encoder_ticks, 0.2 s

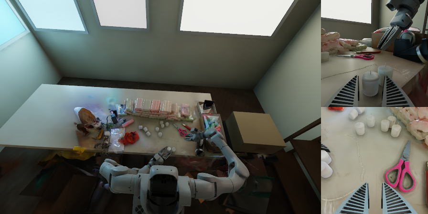R joints -25 -70 -37 -99 29 -28 54, 516 -232 71, 23 55 -80, 92 -38 0, 28. L joints 18 44 113 -92 -30 -41 42, 393 -61 29, 73 -67 -14, -68 -74 0, 53. Camera -114 29 1327, 63 1 -78, 6 -100 3
1762,1248,1624,925,2378,1730,2667,28,2249,2547,3336,1007,1704,1581,2522,53

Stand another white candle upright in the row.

1762,1248,1624,925,2378,1730,2667,30,2249,2547,3336,1007,1704,1581,2522,54
